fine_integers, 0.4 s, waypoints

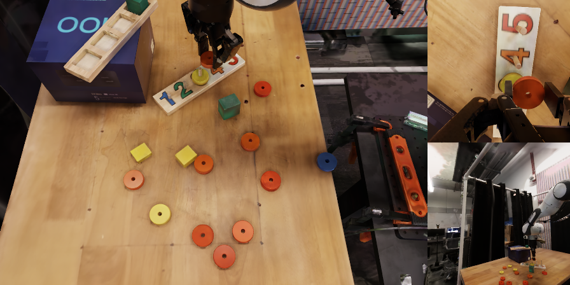R 574 -101 75, 1 0 -100, -73 68 -1, 36. Camera 530 328 552, 4 -45 -89, -100 -9 0
57432,-10141,7531,-12457,28807,-101,3599

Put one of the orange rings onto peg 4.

56617,-12528,7759,-11976,29056,-3,58
